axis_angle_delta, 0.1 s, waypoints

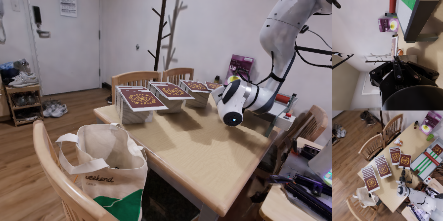R 540 -90 163, 58 -82 -1, 1 1 -100, 4. Camera 152 821 439, 58 -70 -42, -71 -68 15

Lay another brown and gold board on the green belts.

position: -6.3 -2.3 2.0; rotation: -0.07 -0.01 -1.00 13.3; gripper: 0.0
